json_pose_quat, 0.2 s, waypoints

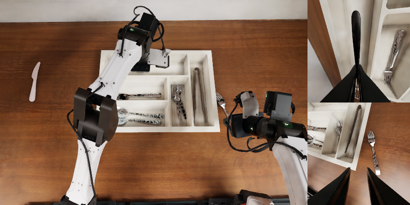R 269 -230 109, 41 32 -85, 22 -94 -25, 38. L 502 65 83, 26 1 -97, -97 3 -25, 6. Camera 30 35 886, 37 -2 -93, -2 -100 1
{"right": {"position": [0.269, -0.230, 0.109], "rotation": [0.151, -0.959, -0.078, -0.226], "gripper": 0.038}, "left": {"position": [0.502, 0.065, 0.083], "rotation": [0.096, -0.693, 0.709, -0.086], "gripper": 0.006}}

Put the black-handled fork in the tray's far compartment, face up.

{"right": {"position": [0.273, -0.271, 0.073], "rotation": [0.038, -0.968, -0.188, -0.159], "gripper": 0.039}, "left": {"position": [0.526, 0.062, 0.096], "rotation": [0.137, -0.696, 0.698, -0.095], "gripper": 0.000}}
